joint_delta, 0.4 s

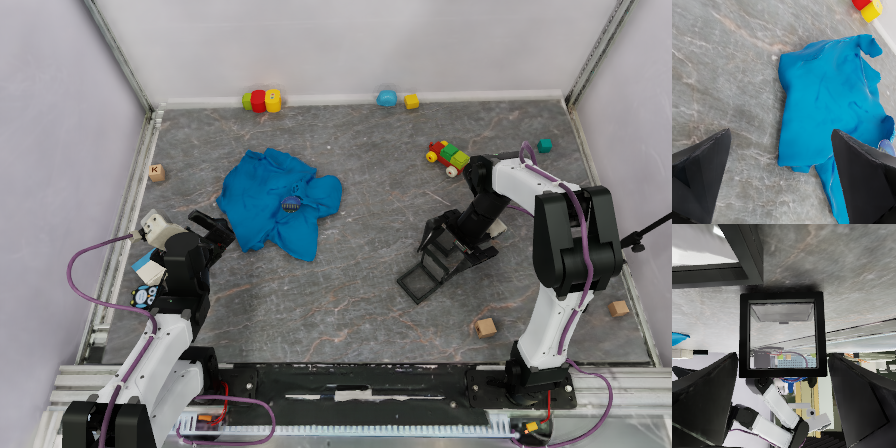R joints 9 109 71 -68 -26 60, 244 -161 61, -30 40 -87, -81 -59 1, 78. L joints -3 47 13 11 -18 -42, 289 320 99, 88 27 -38, 45 -73 52, 85. Camera -168 11 945, 50 4 -87, 1 -100 -4

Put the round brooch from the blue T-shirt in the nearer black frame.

R522476568434514510506
